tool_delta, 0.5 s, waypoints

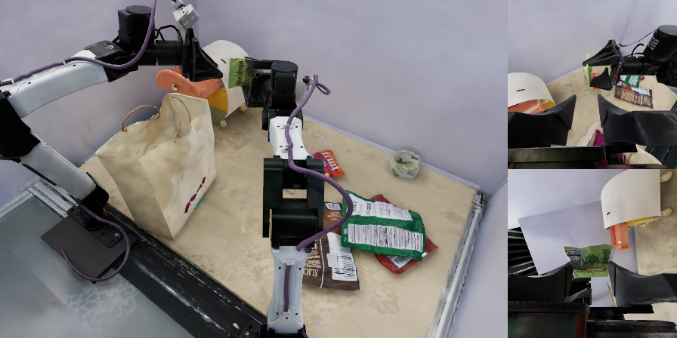R -12 477 787, -25 11 96, -13 98 -15, 70. L -96 445 765, 94 17 31, 32 -6 -95, 44. Camera 819, 0 73 68, 100 0 0

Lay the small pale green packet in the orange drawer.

R497481495505500498498 L500500500500500500499
